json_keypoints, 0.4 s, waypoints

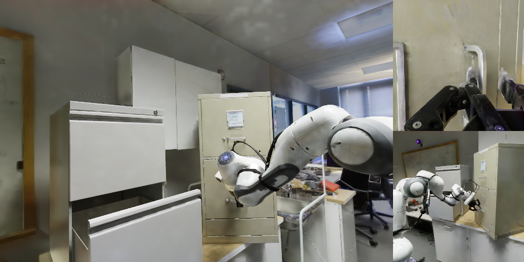R 671 -236 221, 35 -62 -70, -55 46 -69, 26. Camera 46 514 542, 79 -62 4, -61 -79 -4
{"arm": {"points": [628.4, -161.9, 304.8, 683.7, -247.0, 236.8, 658.1, -225.6, 204.9]}}

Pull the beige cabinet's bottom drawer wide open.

{"arm": {"points": [623.1, -157.5, 304.9, 673.2, -237.2, 229.8, 662.1, -228.1, 215.5]}}
